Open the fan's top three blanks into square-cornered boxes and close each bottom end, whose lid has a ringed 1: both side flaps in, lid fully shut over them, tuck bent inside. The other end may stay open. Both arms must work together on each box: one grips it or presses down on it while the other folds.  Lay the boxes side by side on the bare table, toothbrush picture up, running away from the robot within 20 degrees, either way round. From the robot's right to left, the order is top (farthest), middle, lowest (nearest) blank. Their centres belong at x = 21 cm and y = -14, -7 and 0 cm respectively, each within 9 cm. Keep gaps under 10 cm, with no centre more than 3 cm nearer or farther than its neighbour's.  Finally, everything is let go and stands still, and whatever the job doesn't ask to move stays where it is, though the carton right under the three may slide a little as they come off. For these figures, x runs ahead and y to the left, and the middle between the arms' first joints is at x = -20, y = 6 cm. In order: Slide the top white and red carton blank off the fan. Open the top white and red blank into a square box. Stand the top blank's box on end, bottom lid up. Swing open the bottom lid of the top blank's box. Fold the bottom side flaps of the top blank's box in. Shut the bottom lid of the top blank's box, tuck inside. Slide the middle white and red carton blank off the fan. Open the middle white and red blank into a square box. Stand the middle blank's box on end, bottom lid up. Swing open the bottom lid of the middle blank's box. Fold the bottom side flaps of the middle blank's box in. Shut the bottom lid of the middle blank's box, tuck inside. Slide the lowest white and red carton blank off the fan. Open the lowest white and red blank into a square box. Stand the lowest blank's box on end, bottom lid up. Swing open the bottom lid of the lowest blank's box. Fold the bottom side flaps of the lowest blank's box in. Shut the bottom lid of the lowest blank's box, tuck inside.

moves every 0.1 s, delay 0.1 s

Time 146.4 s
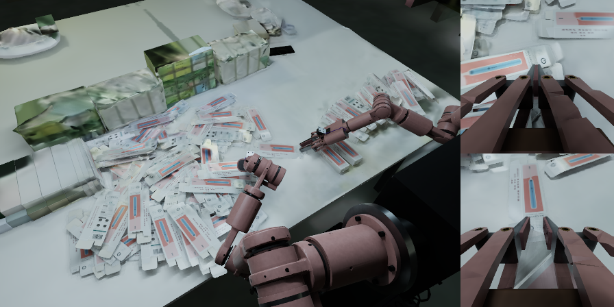C550 R577739456431572512517499599021e696696436 L520734428503582557600502492000e500697326

R501493500 L502490511
R500493500 L502491509
R494495500500500499515 L501494509
R488495501500500498515 L502496510
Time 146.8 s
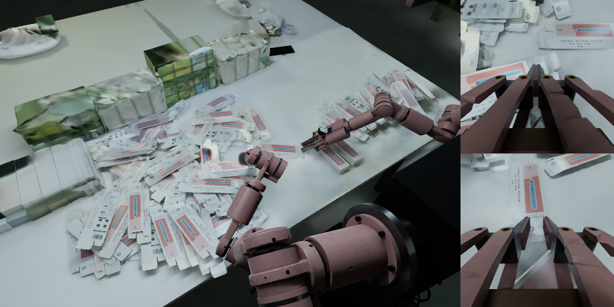C550 R578737456433573512517499599025e695695437 L521731431503582557600502492000e500694331

R486494500499499498510 L502497510
R487494499499499498500 L502497510
R487494500500499498500 L502497510
R490496500 L502497507
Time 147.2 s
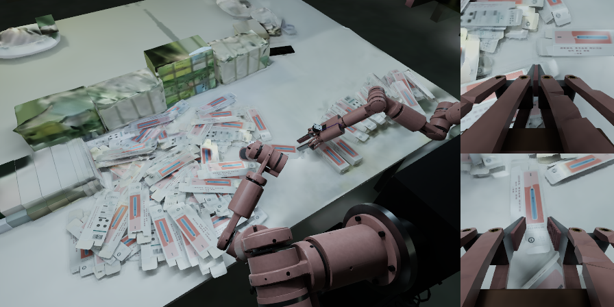C550 R572735456435575511516499599035e687693438 L522730436503582557600502492000e501692334

R490498500500499499516 L501498507
R487499500500498498516 L501499509
R486499499500498497511 L502498510
R486498499 L502498510
